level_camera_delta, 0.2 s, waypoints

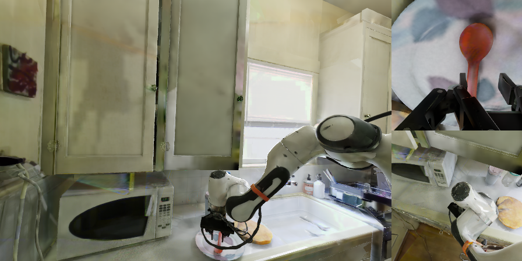R 127 515 745, 7 96 26, -97 0 26, 45. Camera 549, 0 1 100, 100 -5 0

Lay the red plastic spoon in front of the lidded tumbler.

R507501497501501499501
